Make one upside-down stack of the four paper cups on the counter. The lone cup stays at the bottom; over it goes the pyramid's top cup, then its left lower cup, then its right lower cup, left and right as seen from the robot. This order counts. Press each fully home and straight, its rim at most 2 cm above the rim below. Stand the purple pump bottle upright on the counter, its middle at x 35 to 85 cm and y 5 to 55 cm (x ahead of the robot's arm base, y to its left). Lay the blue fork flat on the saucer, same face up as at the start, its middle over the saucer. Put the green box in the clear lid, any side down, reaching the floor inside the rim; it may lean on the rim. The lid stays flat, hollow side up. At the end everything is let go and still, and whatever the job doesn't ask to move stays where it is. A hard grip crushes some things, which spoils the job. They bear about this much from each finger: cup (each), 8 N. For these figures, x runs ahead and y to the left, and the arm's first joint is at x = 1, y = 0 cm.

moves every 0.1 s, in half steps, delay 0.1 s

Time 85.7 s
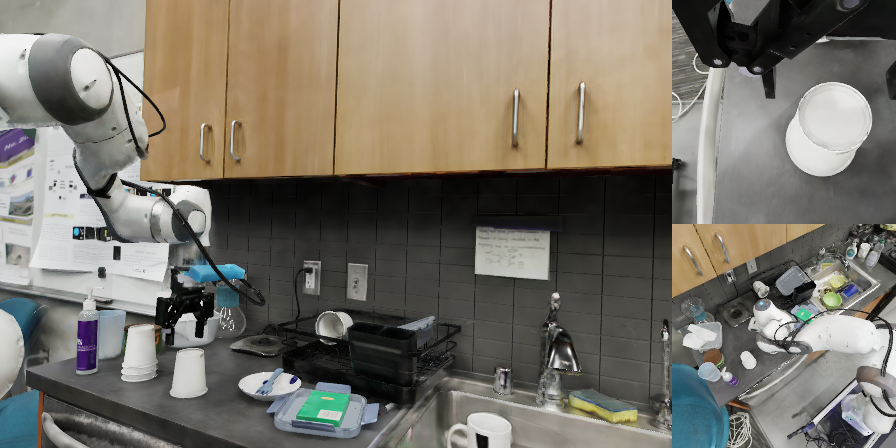C500 R416568486500600497451497413080e399458378

R523502499506498500500
R521502501506498500500
R516502504507498501500
R510502507508498500500
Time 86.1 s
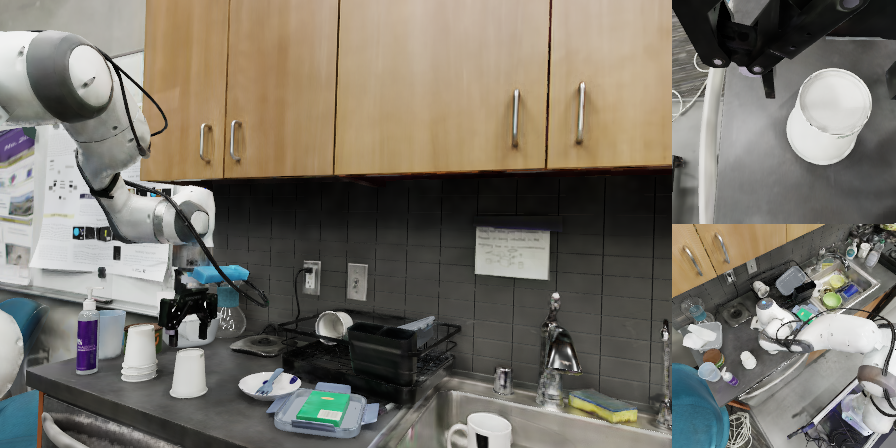C500 R419569484500600497451497413080e399457377

R506500508507498501500
R503500508506498500500
R502498510506498500500
R502500510506498500500
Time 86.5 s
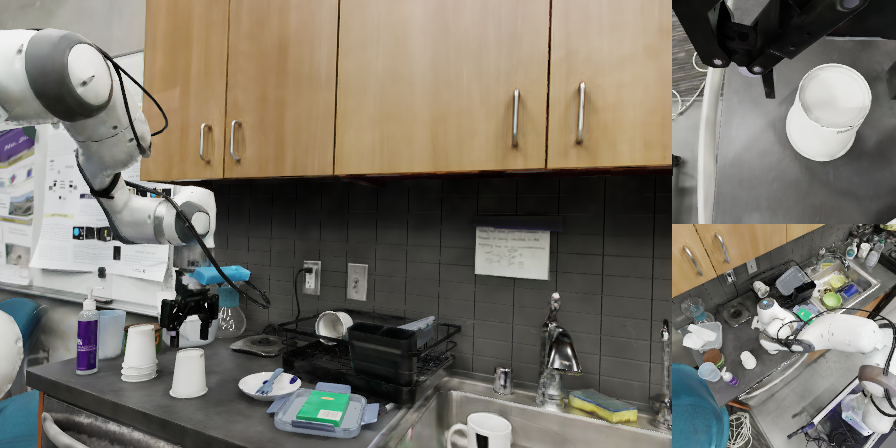C500 R419569484500600498451498413080e399457377

R503500508
R502500504
hold
hold
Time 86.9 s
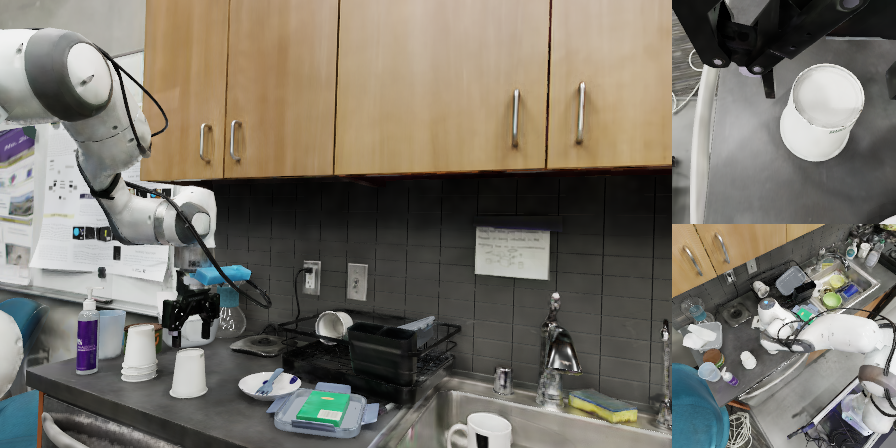C500 R420569485500600500452500412080e399457377

R496500502
R496500502
R496500502
hold
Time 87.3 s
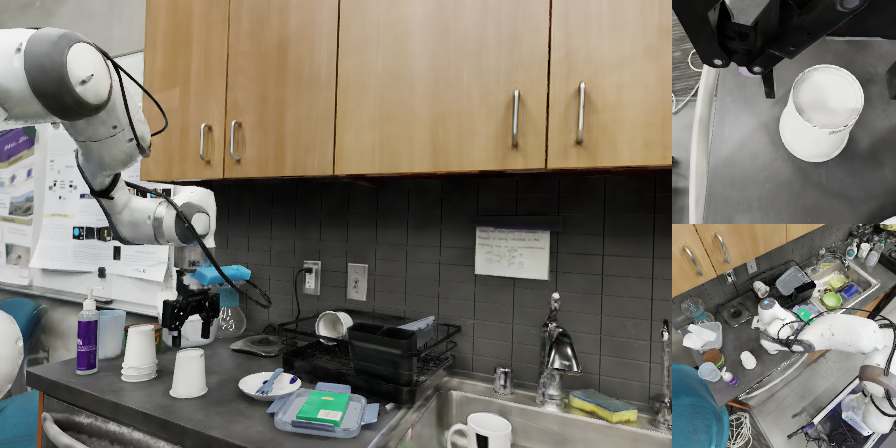C500 R419569485500600500452500412080e399457377

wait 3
R501514501
R501528501
R501542501
R502550504
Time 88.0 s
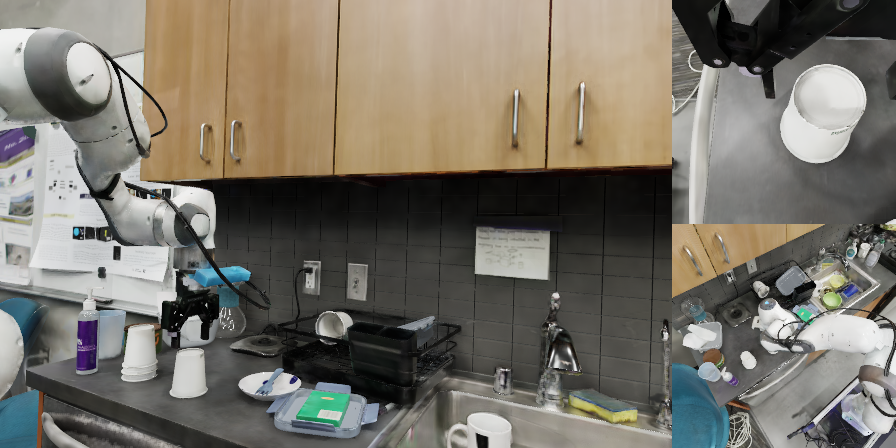C500 R419570485500600500452500412080e399457377

R503544506
R502538507500500500482
R503534508500500500482
R502524507500500500485
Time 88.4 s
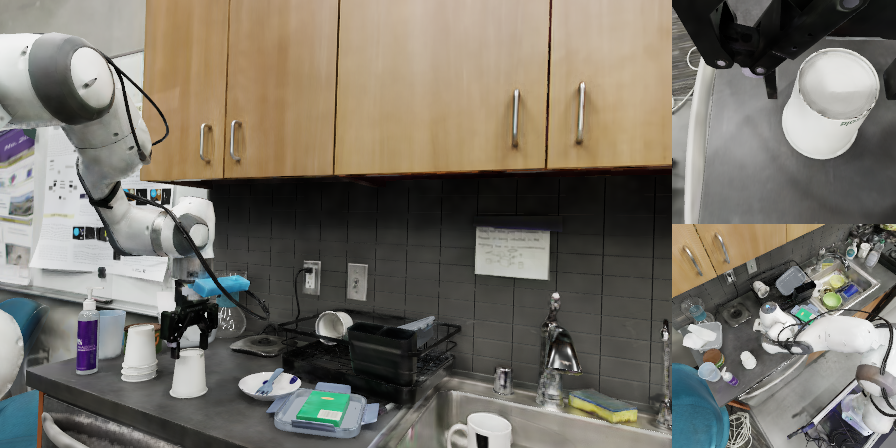C500 R419575484500600500452500412067e399458378

R502524507500500500495
R502526507
R502524510
R503526508
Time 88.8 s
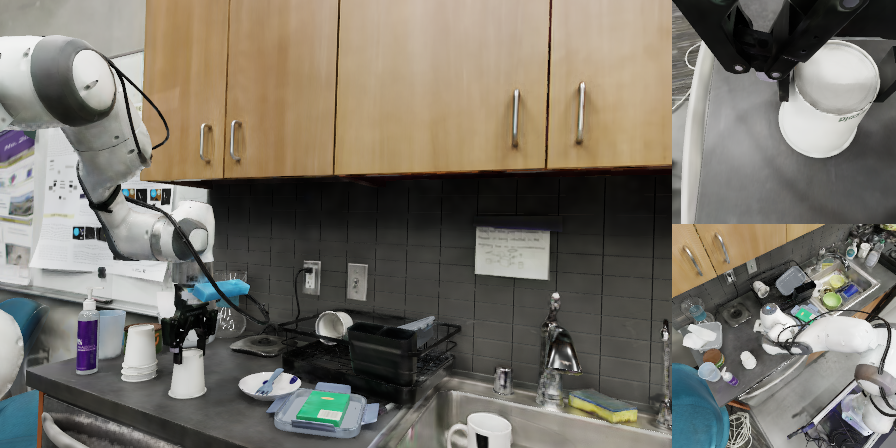C500 R419577484500600501451500413062e399458379

R502528510
R502526507
R502522507
R502518507
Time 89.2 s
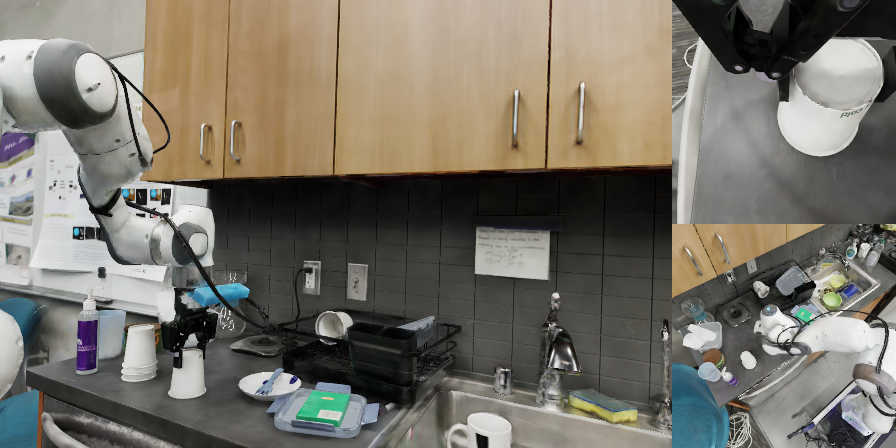C500 R419579484500600500451500413062e399459380

R500514508
R500512508
R500512508
R502510507
R502508507
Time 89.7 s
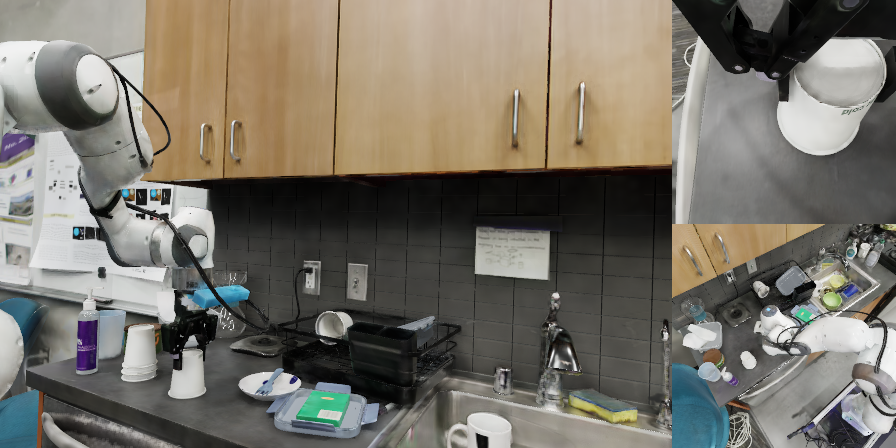C500 R419580485500600500452500413062e399459381

R502508507
R502508507
R500506506
R500506503
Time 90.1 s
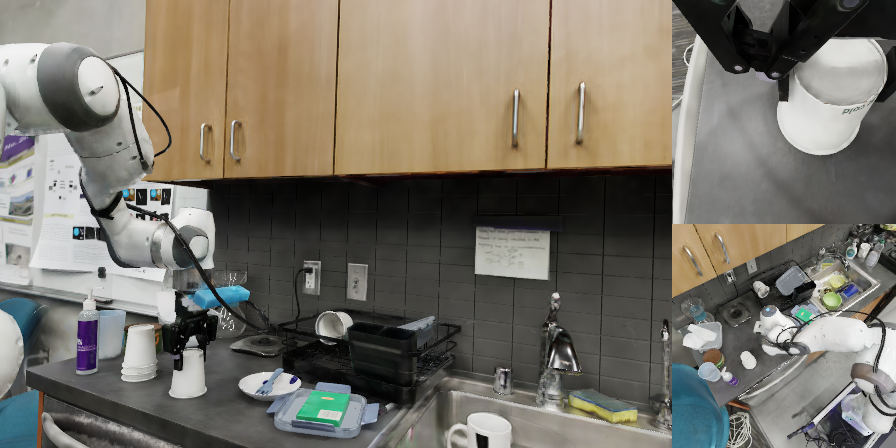C500 R419580485500600501452500412063e399459381

R500504500
hold
hold
R493468502
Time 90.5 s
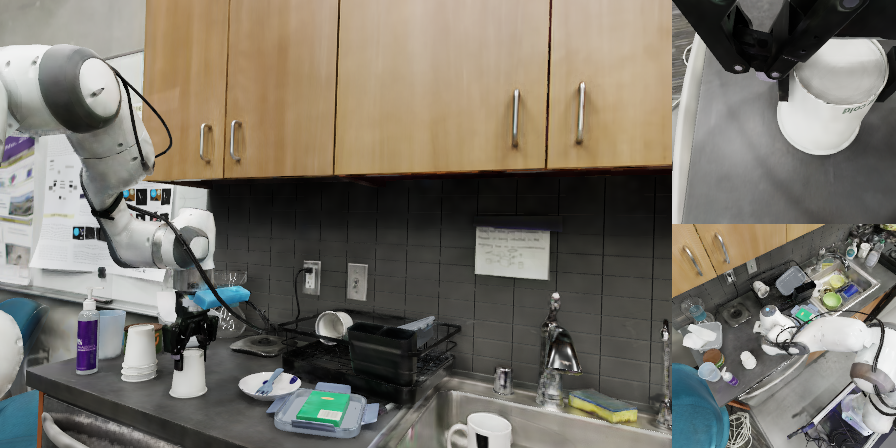C500 R419581486500600500452500412063e400460382

R486434506
R479392511
R472356509
R469330507
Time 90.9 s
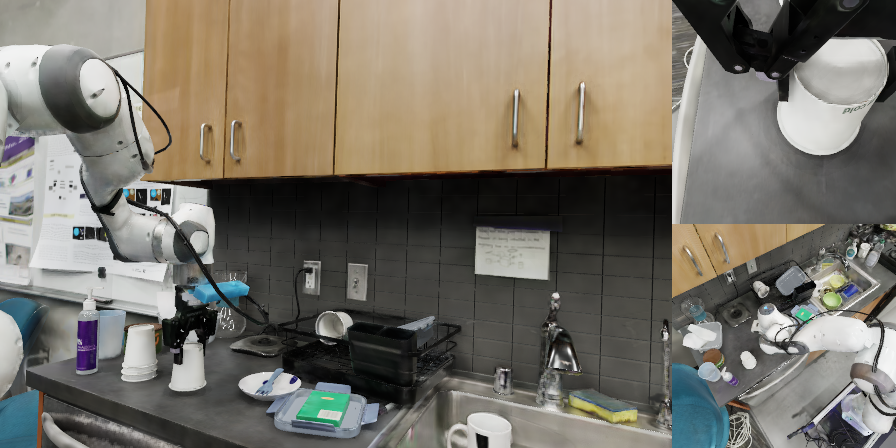C500 R417574489499600501453500412063e399459380

R477362495
R476362491
R463380496497504497500
R448384506496504496500
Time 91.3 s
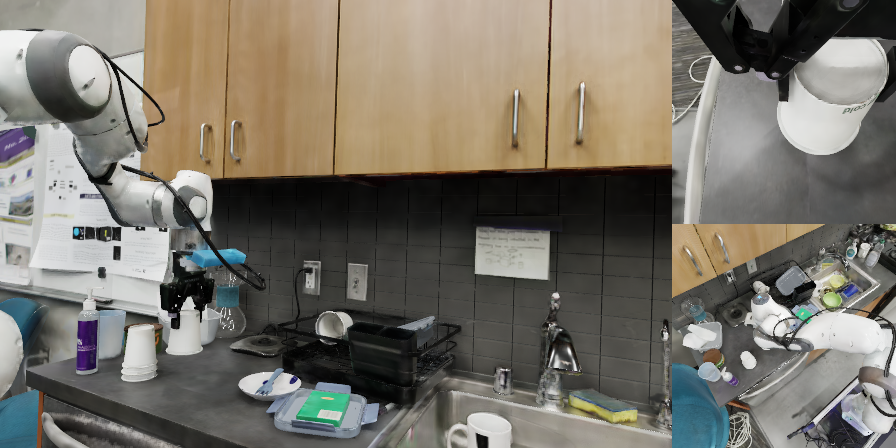C500 R413556492498600502454500411063e398457377

R428406518496504496500
R420430524496506496500
R444454516497506494500
R447476522496506493500
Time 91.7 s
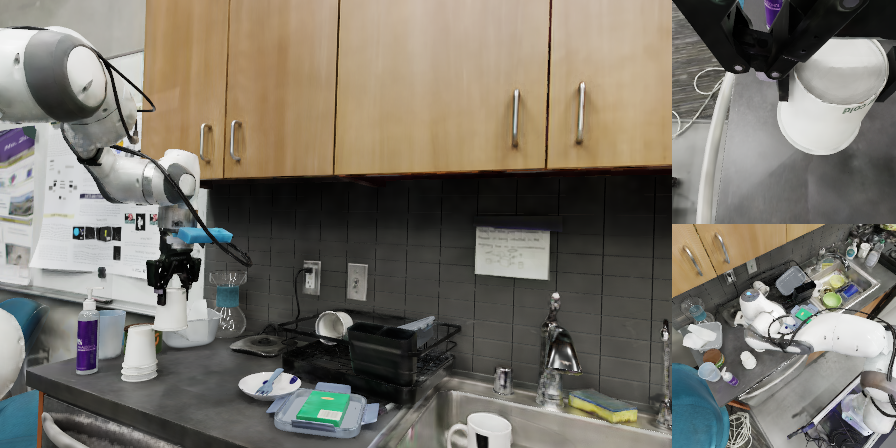C500 R401546496497600502454500411062e396457377

R449486526496506493500
R464486518496506493500
R460484520496506493500
R461480518496506493500
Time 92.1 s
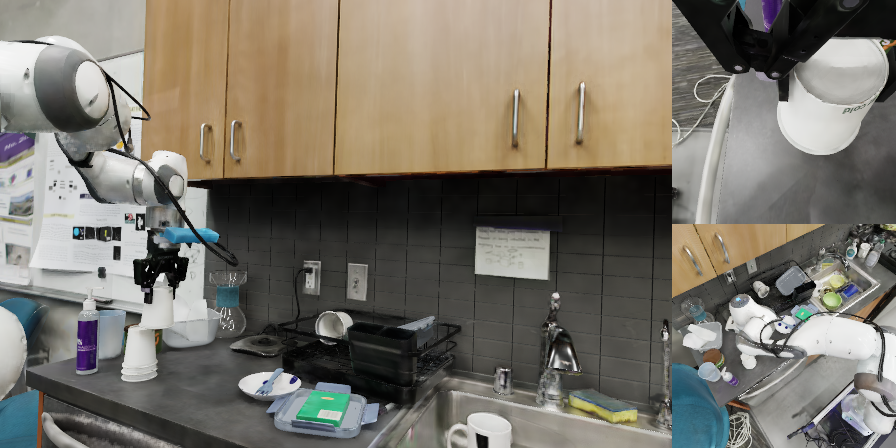C500 R393548501496600501454499411062e395459382

R462478517497506492500
R472476512497506492500
R478476509497506492500
R483476506497506492500
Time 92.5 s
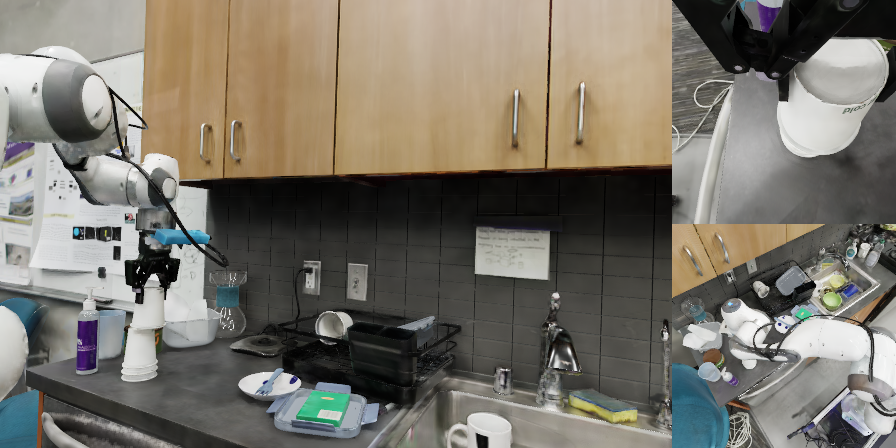C500 R387549504496600501454499411062e394462385

R486474503497506492500
R489474500497506492500
R490474499498506490500
R492474500498506490500
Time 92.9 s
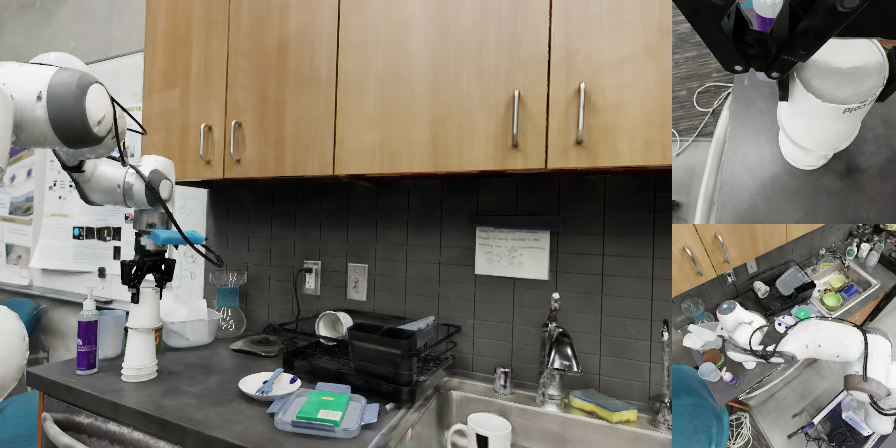C500 R384549506496600501454499411062e393463387

R492474500498506490500
R493474499497506492500
R497474494497506492500
R503474491497506492500
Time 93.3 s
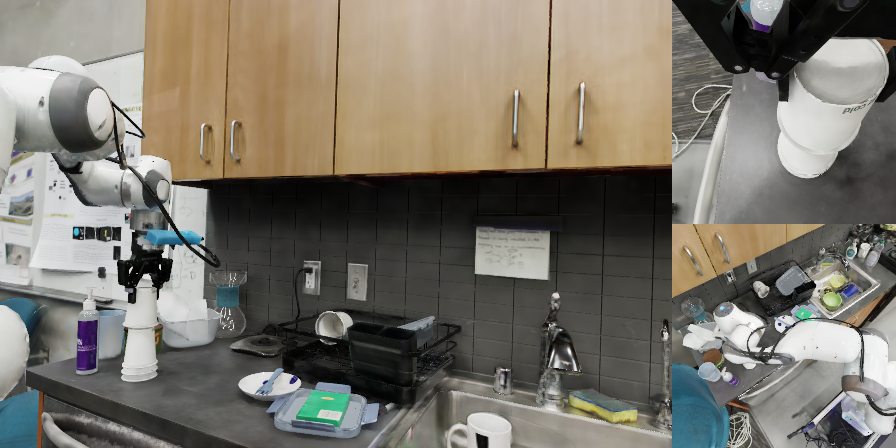C500 R381550508496600501454499411062e392464389

R507474490498506490500
R508472488498504490500
R507472487498504490500
R505474488498504493500
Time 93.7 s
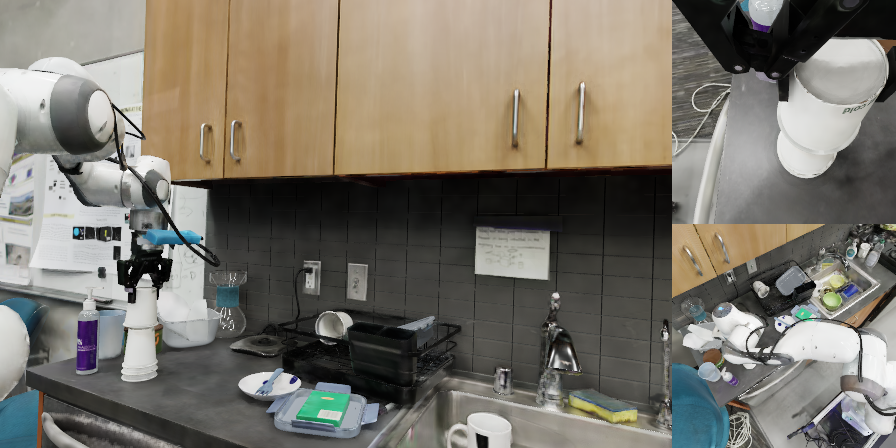C500 R382549508498600500453499412062e392464389

R504480490498504496500
R504486490
R505492491
R505498494
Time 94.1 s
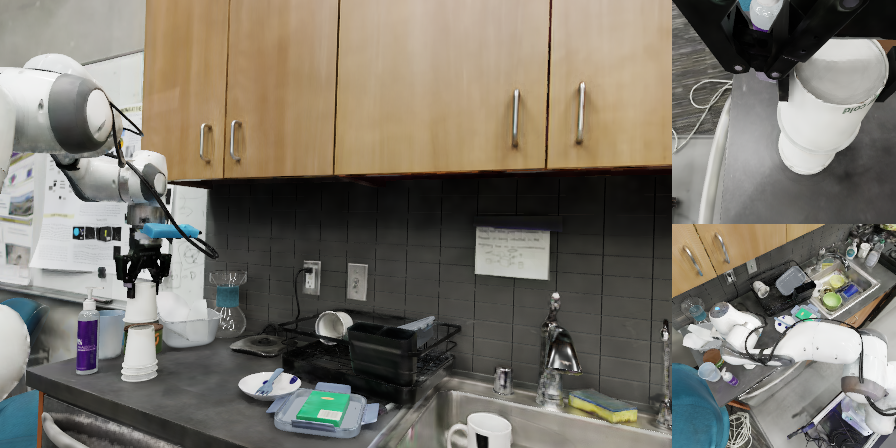C500 R382546507499600500452499412062e392464389

R504502496
R501504496
R498504496
R498504496
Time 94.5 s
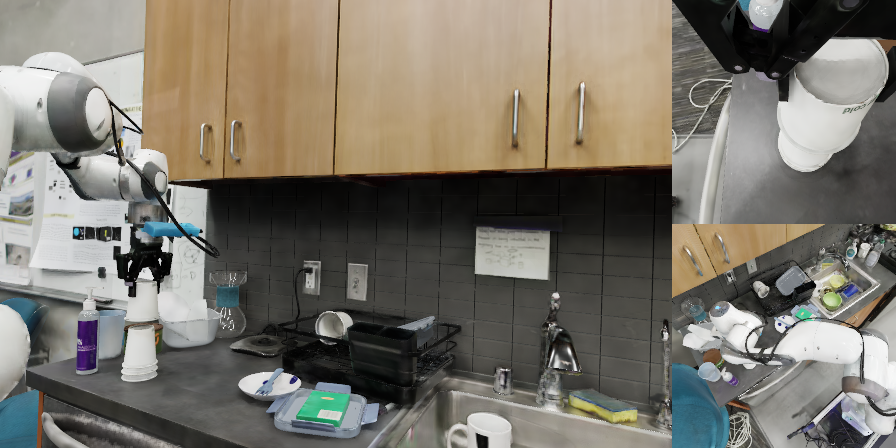C500 R382546507500600500451499413062e392464388

R498504496
hold
hold
hold
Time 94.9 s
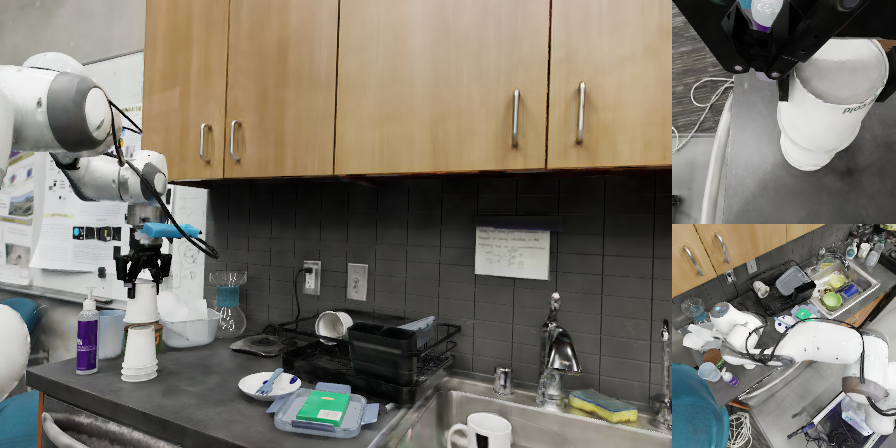C500 R382547506500600499451499413062e392463388

hold
hold
R499500504
R499500504
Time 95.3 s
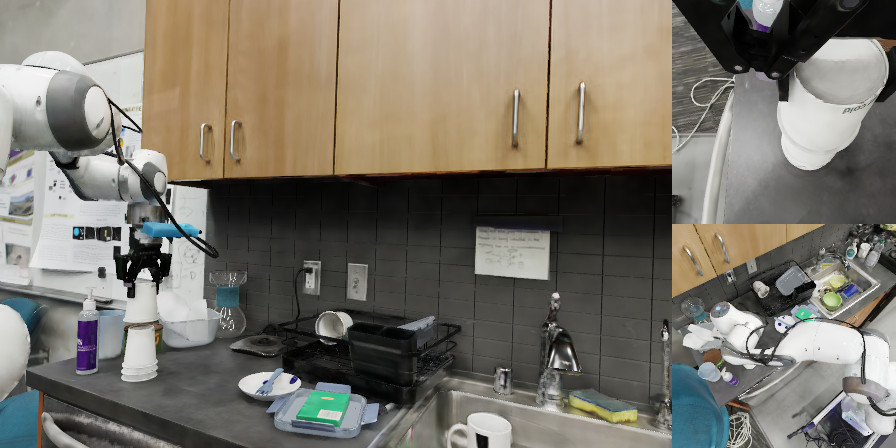C500 R382546506500600499451499413062e392463388

R499502504
R499532504
R499562504
R499558501
R499570501
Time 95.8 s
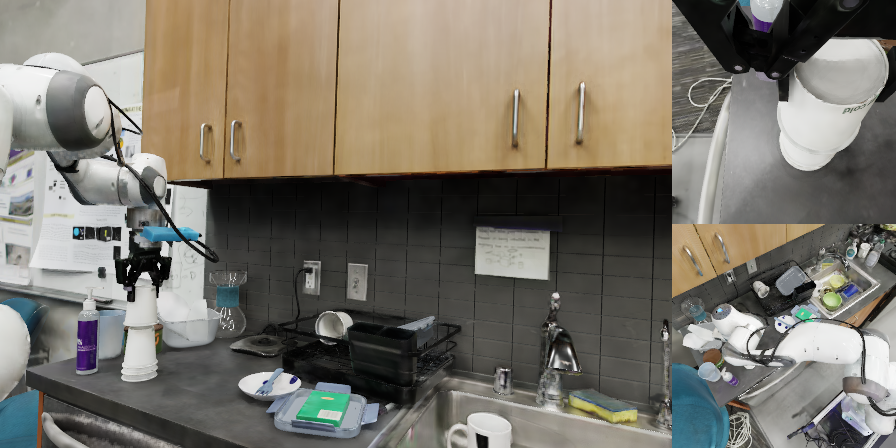C500 R382551506500600500451500413062e392463388

R500570506
R499570507
R499566510
R499556510
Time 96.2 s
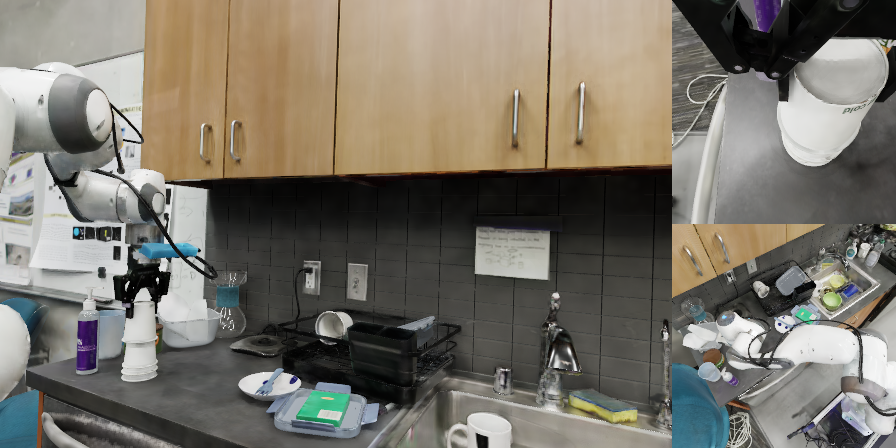C500 R382560505500600500452500413062e392464389

R499546510
R499538510
R499530510
R499528510
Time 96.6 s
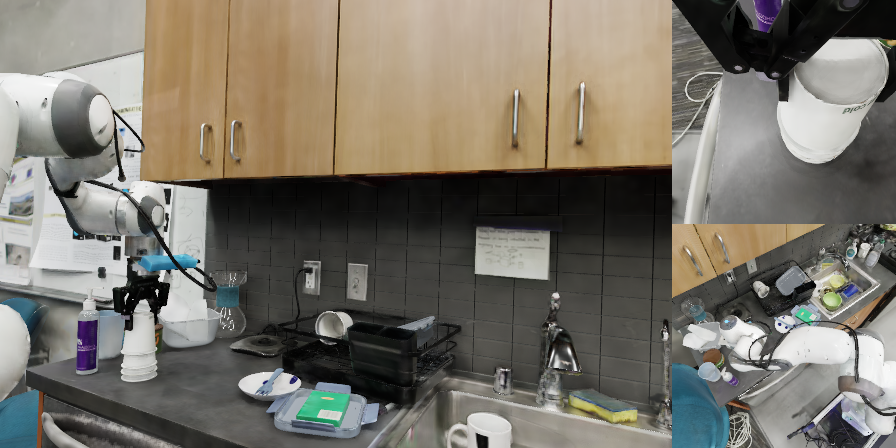C500 R382566505500600500452500413062e392465391

R499528510
R499528510
R500526511
R500522511
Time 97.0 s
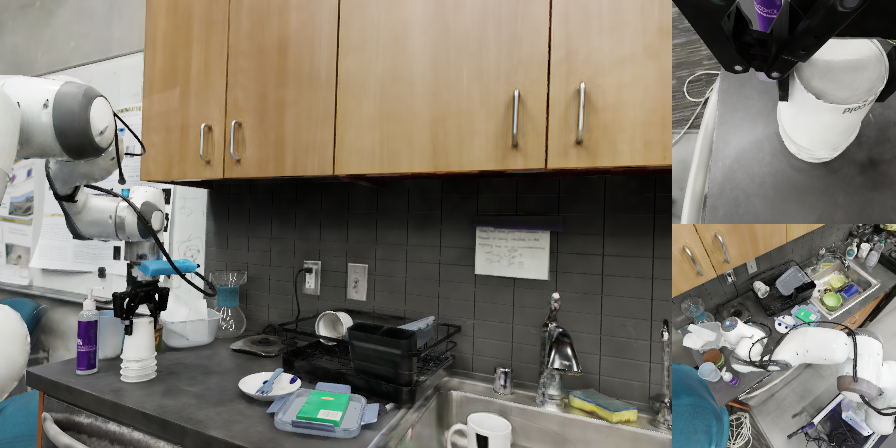C500 R382569505500600500452500413062e392466391

R500516511
R500512511
R500510511
R500510511
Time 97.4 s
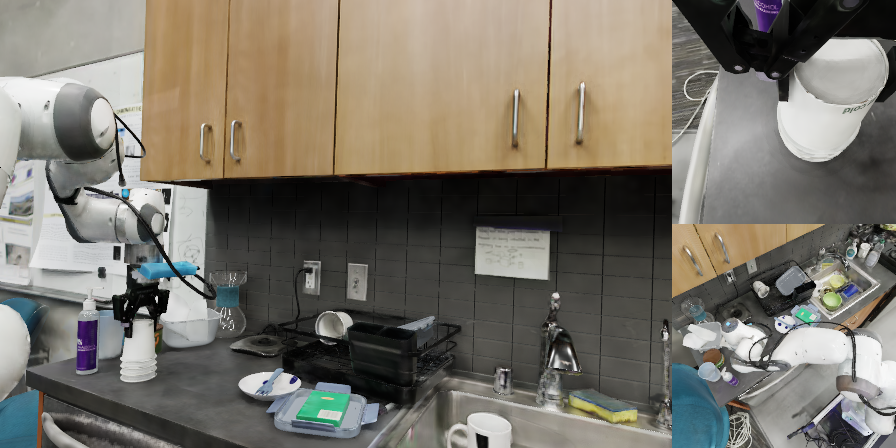C500 R382569505499600500451500413062e392466392

R499508510
R500508508
R500508508
R500508508
R500508506
R500508503
R499508501
